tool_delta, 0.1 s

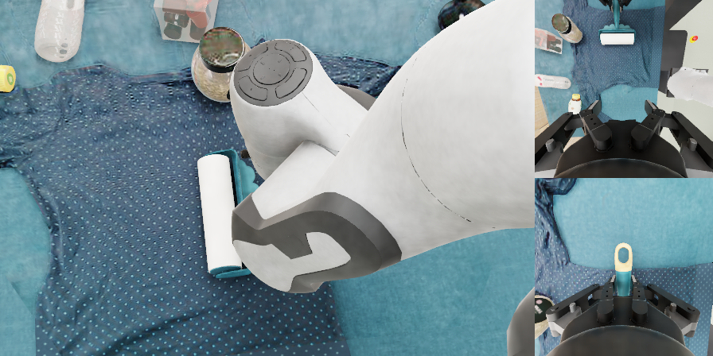R 47 798 293, 13 99 2, 12 0 -99, 27. L -277 541 230, 2 100 -1, 12 -1 -99, 85. Camera 848, 0 93 37, 100 0 0

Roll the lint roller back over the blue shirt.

R443499495499501501473
